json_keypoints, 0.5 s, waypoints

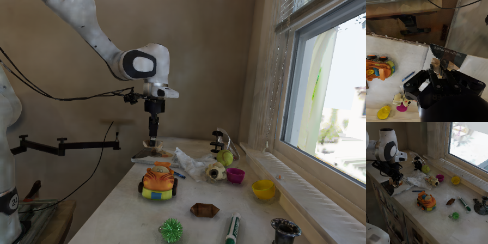R 409 193 75, 0 0 -100, 10 100 0, 23. Camera 329 -562 266, 24 96 -14, 97 -23 8
{"arm": {"points": [409.0, 193.3, 194.7, 407.0, 172.0, 74.7, 411.3, 214.6, 74.7]}}

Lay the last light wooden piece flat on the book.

{"arm": {"points": [406.5, 201.3, 180.5, 405.9, 191.0, 60.5, 408.3, 211.1, 60.5]}}
